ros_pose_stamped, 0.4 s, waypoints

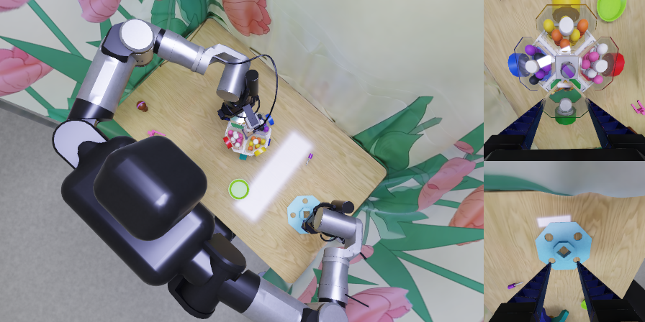R 291 -379 68, 0 1 -100, -100 -2 0, 53. L 383 62 144, -5 -15 -99, -96 30 1, 82. Camera 157 -153 1235, 9 8 -99, 68 -73 0
right_pose: {position: {x: 0.2909, y: -0.3791, z: 0.0678}, orientation: {x: -0.714, y: 0.700, z: 0.002, w: 0.003}}
right_gripper: {position: 0.0532}
left_pose: {position: {x: 0.3826, y: 0.0617, z: 0.1437}, orientation: {x: 0.592, y: -0.802, z: 0.044, w: 0.065}}
left_gripper: {position: 0.0821}

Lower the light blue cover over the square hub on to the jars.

right_pose: {position: {x: 0.2909, y: -0.3791, z: 0.0677}, orientation: {x: -0.713, y: 0.701, z: 0.002, w: 0.003}}
right_gripper: {position: 0.0533}
left_pose: {position: {x: 0.3778, y: 0.0528, z: 0.1369}, orientation: {x: 0.592, y: -0.802, z: 0.045, w: 0.074}}
left_gripper: {position: 0.0416}
